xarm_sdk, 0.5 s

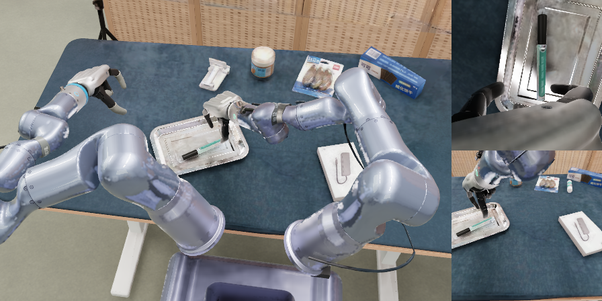R 410 146 81, -14 5 -99, 77 63 -7, 57, tips 15 90 121, 6 135 143, -6 84 88, -24 75 84, -40 78 72. L 360 378 224, 20 -56 -81, 96 28 5, 74, tips -17 80 131, -8 140 144, 6 79 94, 21 77 75, 36 81 62. Camera -469 -31 1137, 61 11 -78, 17 -99 0
right.set_servo_cartesian([410.2, 145.7, 81.4, -175.9, -7.3, 128.7])
right.set_gripper_position(464)
right.move_thumb(15.0, 89.5, 121.1)
right.move_index(6.1, 135.1, 142.9)
right.move_middle(-5.5, 83.7, 88.4)
right.move_ring(-24.3, 74.9, 83.6)
right.move_little(-40.0, 77.6, 71.8)
left.set_servo_cartesian([359.7, 378.1, 224.2, 176.6, 36.2, 104.1])
left.set_gripper_position(599)
left.move_thumb(-16.5, 80.2, 131.5)
left.move_index(-7.9, 140.0, 144.4)
left.move_middle(5.7, 78.9, 93.8)
left.move_ring(21.2, 76.7, 75.4)
left.move_little(35.6, 81.2, 61.8)

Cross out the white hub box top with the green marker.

right.set_servo_cartesian([406.9, 94.6, 148.1, -176.1, -7.3, 128.3])
right.set_gripper_position(649)
right.move_thumb(14.8, 84.7, 126.3)
right.move_index(6.9, 142.9, 142.8)
left.set_gripper_position(652)
left.move_thumb(-16.5, 80.6, 131.1)
